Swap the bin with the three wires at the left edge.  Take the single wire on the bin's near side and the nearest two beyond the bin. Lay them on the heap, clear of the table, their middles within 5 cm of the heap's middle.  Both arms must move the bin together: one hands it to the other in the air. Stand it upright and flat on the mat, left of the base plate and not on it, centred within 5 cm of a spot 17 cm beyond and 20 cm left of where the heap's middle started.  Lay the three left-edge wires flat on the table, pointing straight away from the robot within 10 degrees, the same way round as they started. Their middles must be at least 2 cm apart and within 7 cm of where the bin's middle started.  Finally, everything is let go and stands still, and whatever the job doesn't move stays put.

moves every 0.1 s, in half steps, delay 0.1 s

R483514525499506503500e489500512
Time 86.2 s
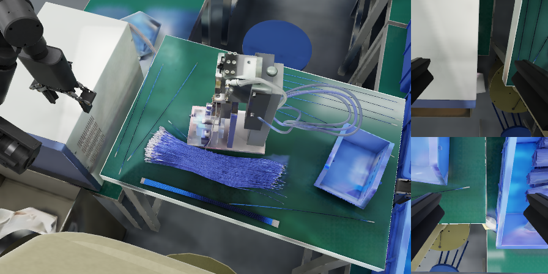C566 R612705299498600501594502465079e621668252 L414707363501600498596499471079e385673330

R453546579499518503500e461498536 L504502501
R432570611499524496500e442492553 L504502499
R443558589500518494500e451490544
R476524542501506496500e477494520
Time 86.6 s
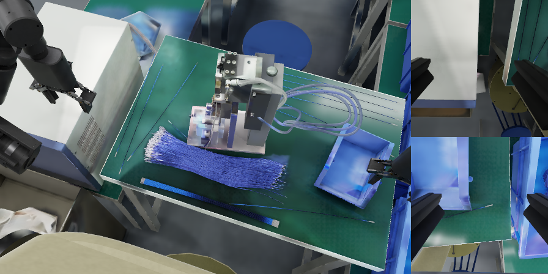C566 R600718315499600498588500453079e615668258 L414707363501600498596499471079e385673330

R496502512
R501498504
R501498504
R501498504
R502498506
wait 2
R500510500500506500460
R498522501500512500460
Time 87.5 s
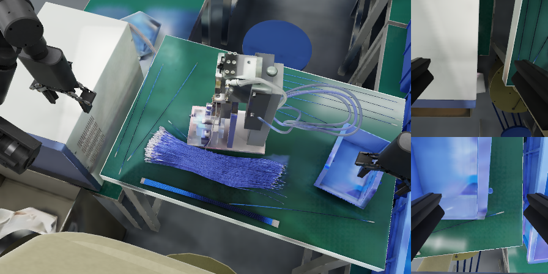C566 R600718317500600499587499451070e613668260 L414707363501600498596499471079e385673330

R498526501500506500462
R500526500500500500482
R500524500
R500518500
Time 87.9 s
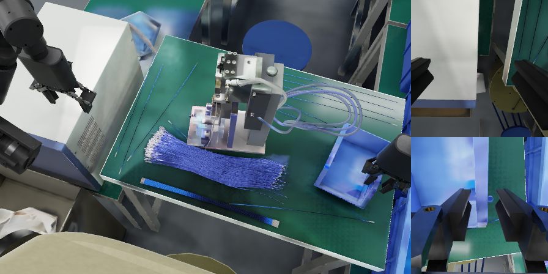C566 R600723318500600500585500448030e612669258 L414707363501600498596499471079e385673330

R498508501500500500470
R501502502500502500470
R501500502500500500480
R500500500500502500489
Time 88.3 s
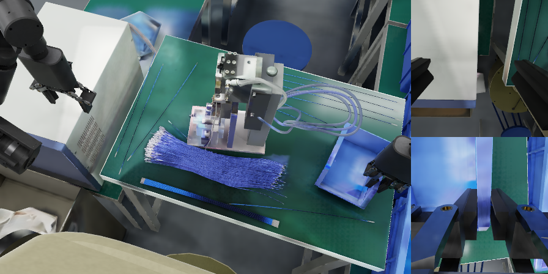C566 R600724318500600500586500449012e612670258 L414707363501600498596499471079e385673330

R500500500502502499489
R501500502500502500489
R500488500
R500476500
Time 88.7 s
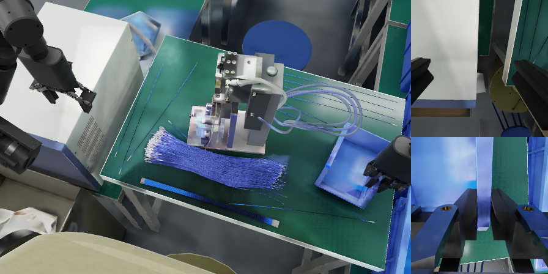C566 R600724318500600499585500448012e612670258 L414707363501600498596499471079e385673330

R500472500
R501476502
R501476502
R500472500
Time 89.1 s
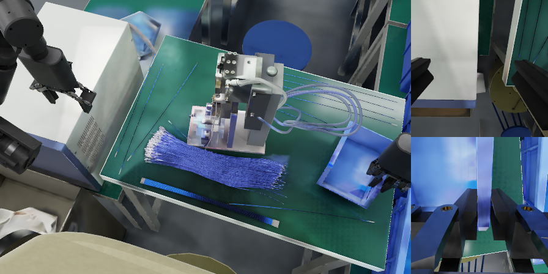C566 R601719317501600498585499447012e612668260 L414707363501600498596499471079e385673330

R500470500
R498482501
R499494503
hold
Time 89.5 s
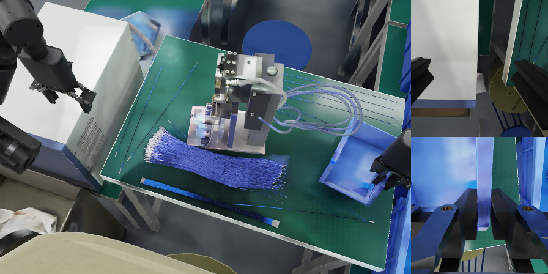C566 R601715317501600498585499447012e612666261 L414707363501600498596499471079e385673330

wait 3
R456496494501482502490e492502503
R362492470498442507490e472498516
R304488437492414509490e456494527
R349490432493428504490e461492523
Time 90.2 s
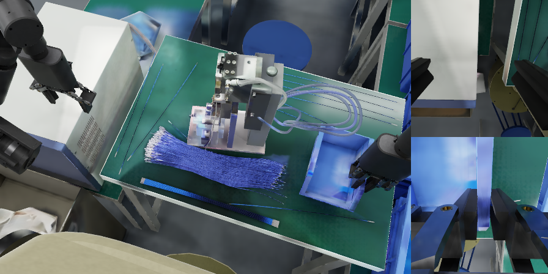C566 R576714310497600496598502481012e609666263 L414707363501600498596499471079e385673330

R438494466496468501490e482496510
R487498494498494501490
R501500502
hold
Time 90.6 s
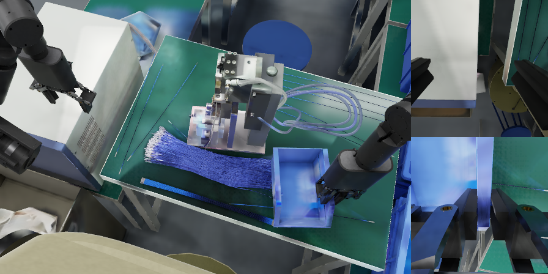C566 R568713306497600493600503496012e605665266 L414707363501600498596499471079e385673330

hold
R470500504502496499490e486496509
R398500511503490501490e447486532
R327496511504482501490e408470552
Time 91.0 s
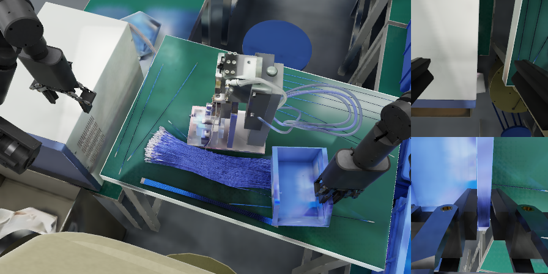C566 R563713307498600494600502496012e602664267 L414707363501600498596499471079e385673330

R302492501508478497490e388456556
R326494490509478495490e394454544
R389496489507484496490e429468526
R456496496504494499490e472486509
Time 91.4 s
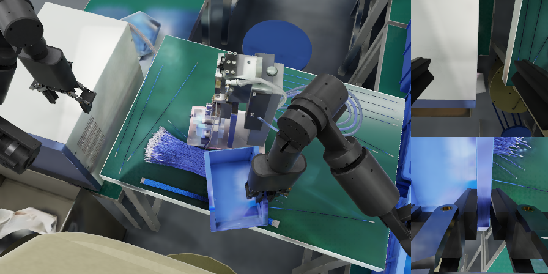C566 R524712306500600499599500512012e582657277 L414707363501600498596499471079e385673330

R492498501
hold
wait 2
L508500499e504500501
L534500493499496498500e520500502
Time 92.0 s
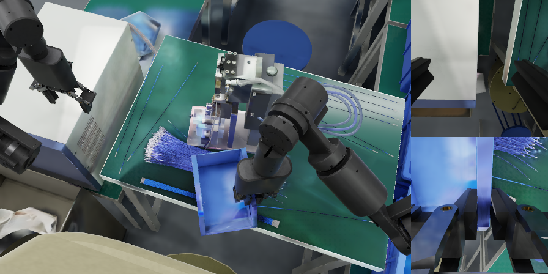C566 R523712305500600500599500512012e579655278 L414707363501600498596499471079e386673331

L569500485499492498500e537498504
L597498476499492496500e554496505
L617494465499492496500e569492504
L631490456499490496500e577488502
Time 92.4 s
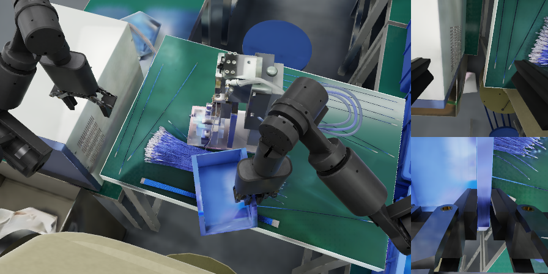C566 R523712305500600500599500512012e579655278 L429707359502600498597497478079e394672331

L635484449501488496500e582484500
L632480441501488496500e583482496
L622478436503490497500e580480492
L608476439503490497500e571478491
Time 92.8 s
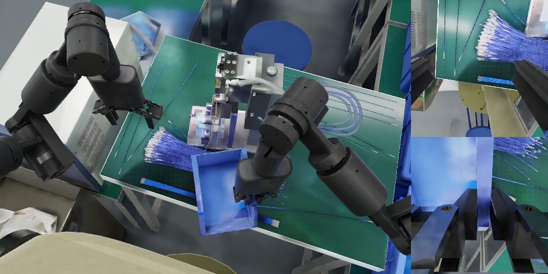C566 R523712305500600500599500512012e579655278 L460704346505600499599495489079e412669330

L587478446503492497500e560480491
L564482458503494497500e544484492
L537488473e526490496
L514496491e510496499
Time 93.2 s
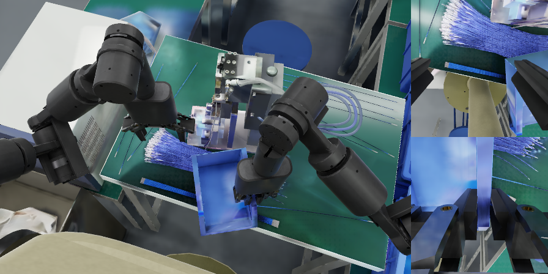C566 R523712305500600500599500512012e579655278 L473700337507600501600493494079e421666329

L504500499
hold
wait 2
L511502494498498501500e508496499
L535508478497490505500e526488496
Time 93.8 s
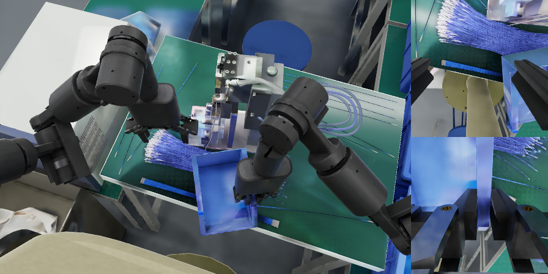C566 R523712305500600500599500512012e579655278 L475700336507600501600493494079e424665329

L558514460499482509500e546478491
L568518452499480511500e554472486
L560516459501482510500e550472485
L537510473502488506500e532482489
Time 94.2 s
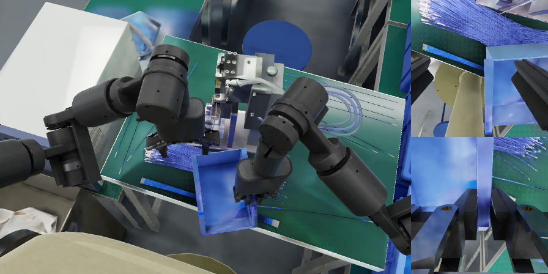C566 R523712305500600500599500512012e579655278 L488704328499600501600500510079e432660327

L515502489e511492496
L504500499
hold
hold
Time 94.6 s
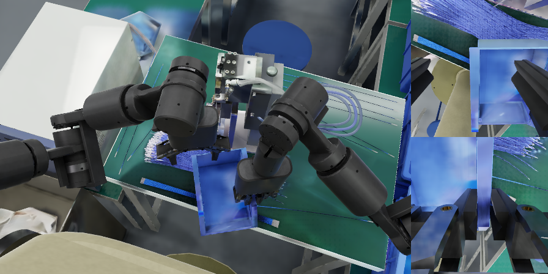C566 R523712305500600500599500512012e579655278 L490704326499600501599501512079e434659326

hold
L500514500e496508499
L502544499500496500500e486522496
L503548501e484522497
L498526501e491512497
L498506501
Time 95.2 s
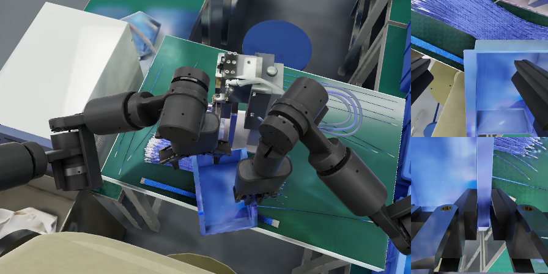C566 R523712305500600500599500512012e579655278 L491711326499600501599500513079e433661325

hold
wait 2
L500500500500500500460
L500500500500500500460
L500500500500500500460
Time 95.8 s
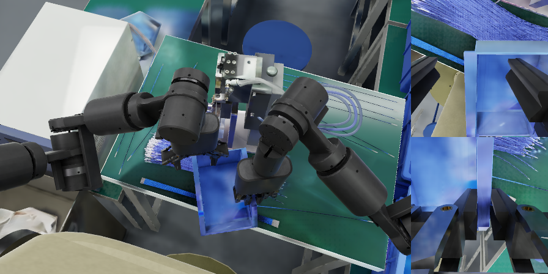C566 R523712305500600500599500512012e579655278 L491711326499600501599501513050e433662325

L500500500500500500460
L500500500500500500470
L500500500500500500484
L500500500500498500489
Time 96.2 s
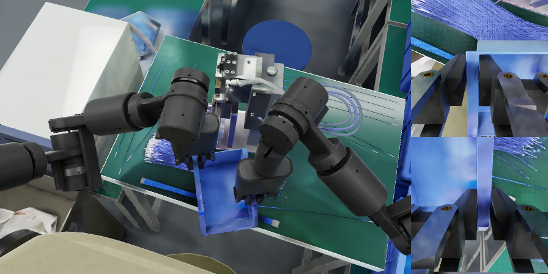C566 R524712305500600499599500512012e579655278 L491711326499600501599501512012e433662325

L500500500500500500489
L500500500500500500489
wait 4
R500500500500500500519
R500500500500500500519
R500500500500500500517
R500500500500500500505
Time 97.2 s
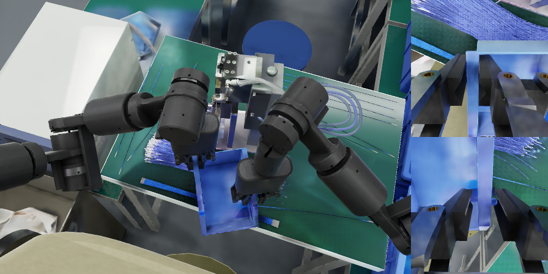C566 R524712306500600499599500512028e579655278 L491711326499600501599501513012e433662325

hold
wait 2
R500488500
R500476500
R500472500
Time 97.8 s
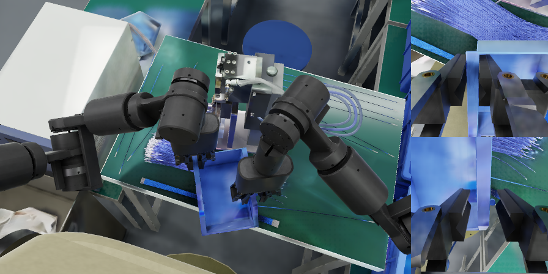C566 R524710306501600500599499511028e579654278 L491711326499600501599501513012e433662325

R500472500
R500472500500500500489
R500472500500500500489
R500472500500500500492
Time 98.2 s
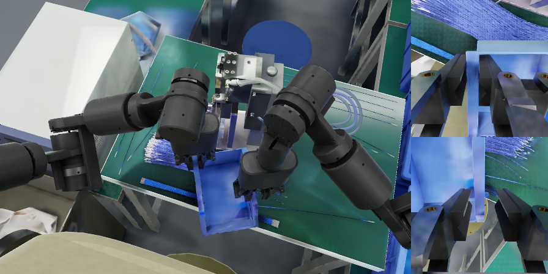C566 R525705306501600500599499511021e579651280 L491711326499600501599501513012e433662325

R500478500e503476509
R500490500e504484507
hold
hold
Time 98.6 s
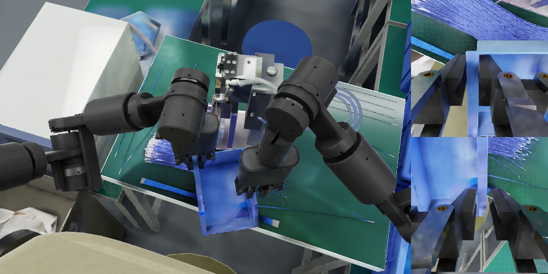C566 R524700306500600500599500512015e579648281 L491711326499600501599501513012e432662325

hold
L495500504500502500490e497498503
L482498516499510503490e485494513
L462494532497518505490e473488526
L446490546497524505490e458484537
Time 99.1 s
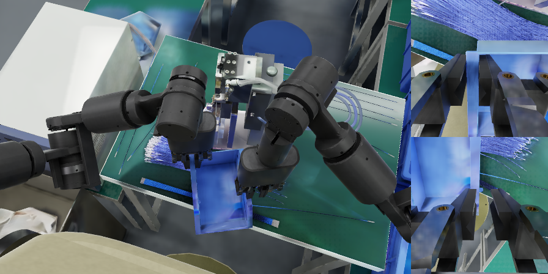C566 R524700306500600500599500512015e579648281 L487711329497600500600503506012e429661328

L434484554497532503490e445478544
L425476559495534504490e436472549
L421470560495536504490e434464547
L420464558496536501490e430462544
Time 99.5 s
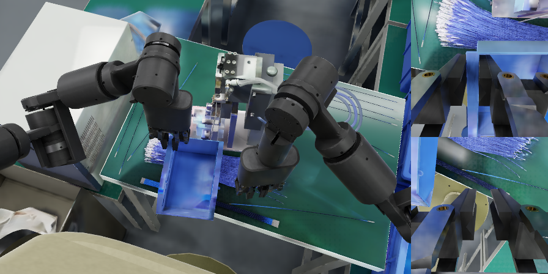C566 R524700306500600500599500512015e579648281 L472707341494600497598505479012e417655337

L423458553496534499490e430462538
L430458544496530499490e437462532
L442462536497524499490e445464525
L456470525497520499490e457472516
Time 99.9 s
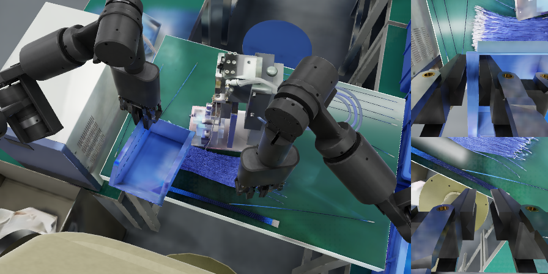C566 R524700306500600500599500512015e579648281 L458699350494600496591503458012e406649344

L473482515497512499490e473484509
L489492506e489494504
hold
hold
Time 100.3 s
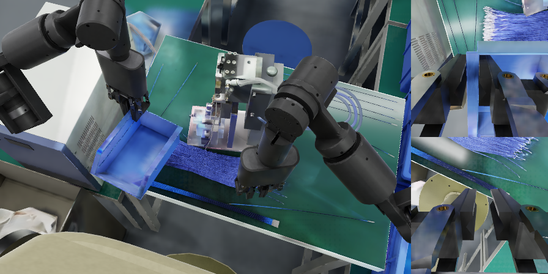C566 R524700306500600500599500512015e579648281 L454696353495600495587502452012e401645346

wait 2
L498502507e498500501
L491504530500496500490e491494503
L480504559500494500490e479486507
L465504585501492497490e470478510
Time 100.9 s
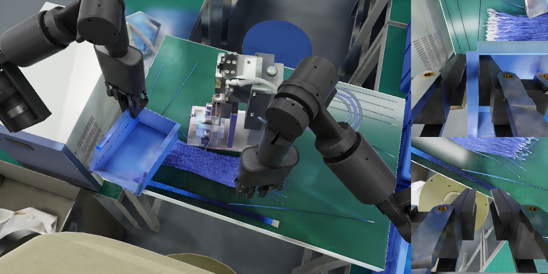C566 R524700306500600500599500512015e579648281 L452697356494600494588502452012e399644346

L449504607501490497490e461472511
L429504623501488497490e457466510
L409502632503486497490e453464509
L388500632506486498490e451464506
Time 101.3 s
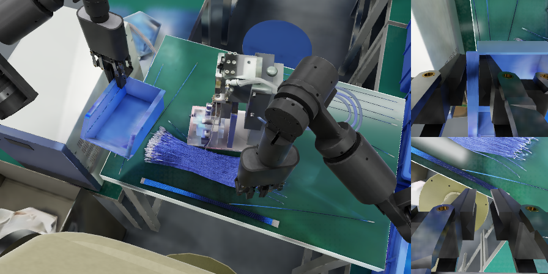C566 R524700306500600500599500512015e579648281 L440698380497600494591500458012e391638348

L370498623506488498490e451462504
L361498607506488498490e450464502
L360496591506488498490e454466501
L367498570504492499490e460470499
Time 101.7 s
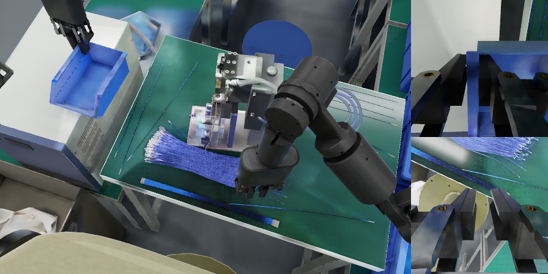C566 R524700306500600500599500512015e579648281 L409698406499600498594500465012e380630349

L386498549504494499490e465474497
L413498531504494499490e473482496
L449500517e485490499
L481500506e497494499
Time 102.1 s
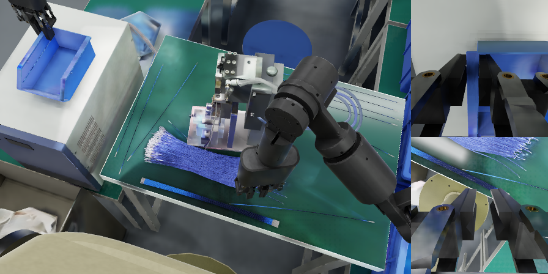C566 R524700306500600500599500512015e579648281 L389698414499600500595501469012e374626349

L496500501
hold
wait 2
L500510500
L500520500
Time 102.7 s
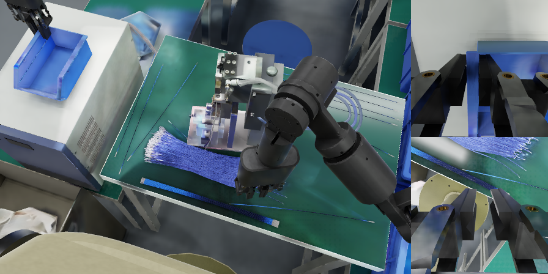C566 R524700306500600500599500512015e579648281 L389698414500600501595501469012e374626349

L500520500
L500518500
L500512500
L500508500
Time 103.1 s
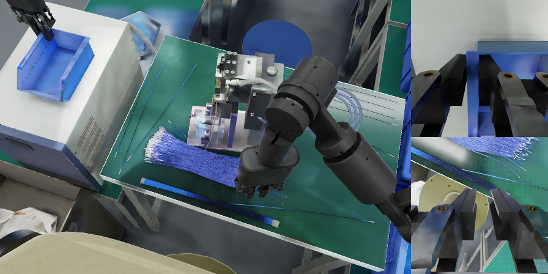C566 R524700306500600500599500512015e579648281 L390701415500600501595500468012e374628348

L500506500
L500504500
L498504501500500500519
L498504501500500500519
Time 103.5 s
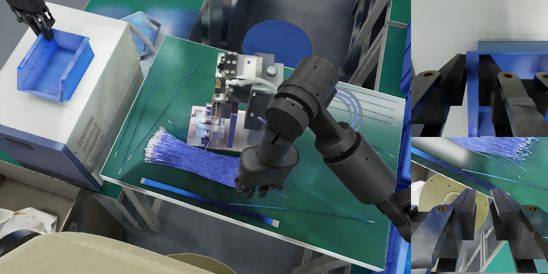C566 R524700306500600500599500512015e579648281 L390701415501600501595500468012e373628348

L498506501500500500517e508508499
Le508506499
hold
hold
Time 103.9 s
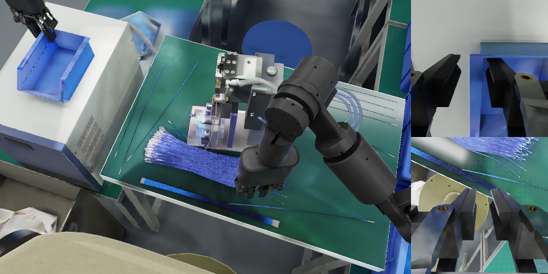C566 R524700306500600500599500512015e579648281 L389702415500600502595501469029e374629348

hold
L500488500
L499476498
L500472500
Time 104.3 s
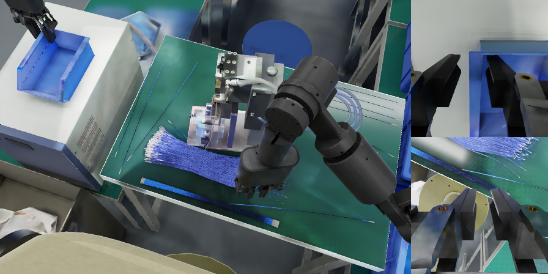C566 R524700306500600500599500512015e579648281 L389701414500600501595500469029e374628348

L500472500
L500472500500500500489
L500470500500500500489
L501470502500500500492
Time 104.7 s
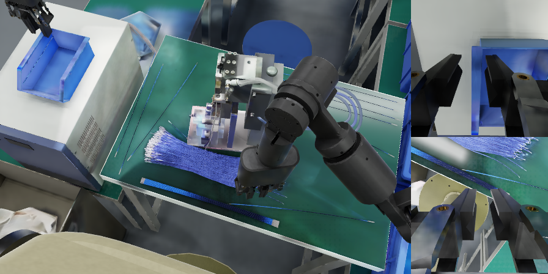C566 R524700306500600500599500512015e579648281 L389694414500600501595501469016e374625349

L501478502
L500490500
Le509506501
Le509506501
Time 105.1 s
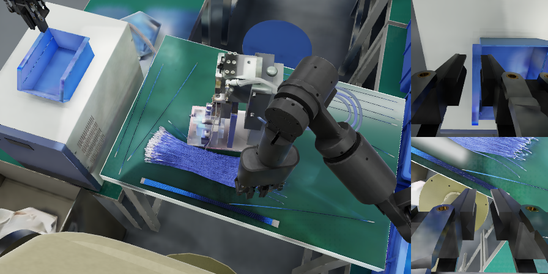C566 R524700306500600500599500512015e579648281 L389691415500600501595500469016e375623349

hold
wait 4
R503502501e500500500
R508506504500494500500e508502499
R516512505500488500500e516502497
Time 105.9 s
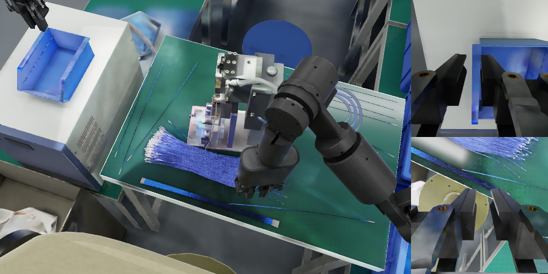C566 R524701307500600500599500514015e580648281 L389691415500600501595500469016e376623349

R526516508500484500500e526506496
R534522512502480499500e534508493
R540526512502478499500e543508490
R548530511502474499500e551510487
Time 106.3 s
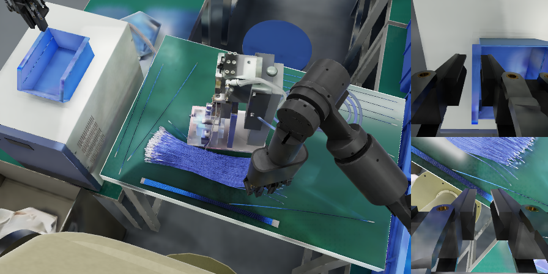C566 R531705309500600501596499528015e587649279 L389691415500600501595500469016e376623349

R554532511500470500500e556510484
R560536510500466500500e559510480
R563538506502464499500e561510475
R566538503502464499500e565510472
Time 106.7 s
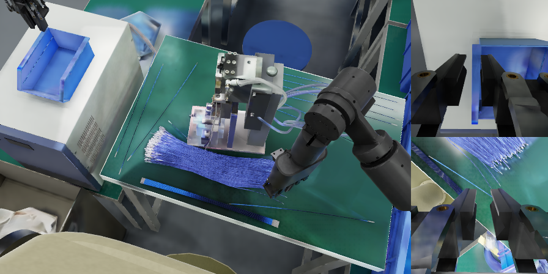C566 R542711311500600502587499550015e597651276 L389691415500600501595500469016e376623349

R570538500500462500500e564508470
R570538496499462498500e563506467
R571536493501462497500e562504465
R570534489502462499500e563502460
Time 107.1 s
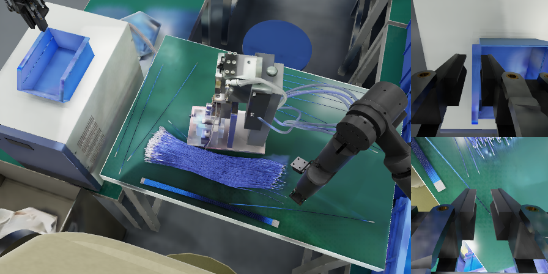C566 R558720311500600503565498576015e611653269 L389691415500600501595500469016e376623349

R569534485500464500500e560500459
R566532482499464498500e553498461
R563528481499466498500e549498463
R557526481499470498500e544496462
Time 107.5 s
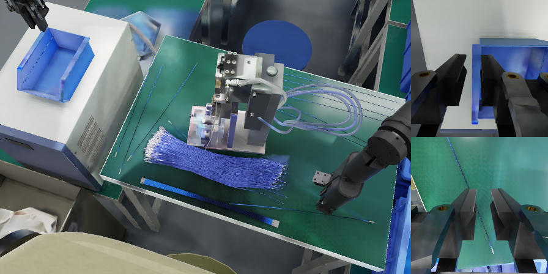C566 R570726308500600503544497590015e622653262 L389691415500600501595500469016e376623349

R553522480499472498500e539494466
R544518481499474498500e534496468
R539516483500480500500e528496472
R531514485500484500500e523496475
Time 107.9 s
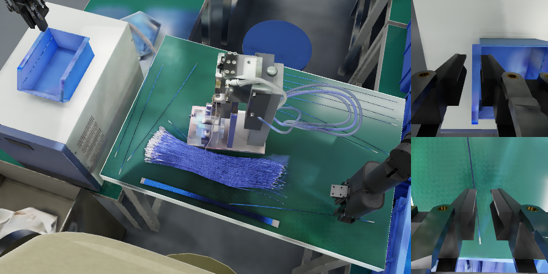C566 R581731304501600503522497598015e630652255 L389691415500600501595500469016e376623349

R523510488499488498500e516496484
R511504494498494501500e508498493
R503500497e503500497
hold
